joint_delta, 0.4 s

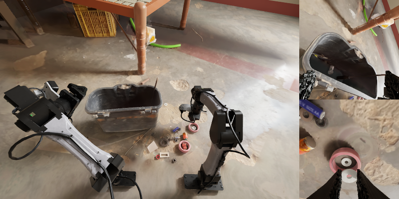R joints 2 110 86 -68 0 -68, 351 -212 89, -4 0 -100, 94 -33 -4, 22. L joints 58 74 106 -84 52 -10, 236 361 427, 87 -9 -49, 34 -62 71, 94. Camera -101 56 850, 62 2 -78, 4 -100 1

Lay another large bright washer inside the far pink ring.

R460462355634502445494
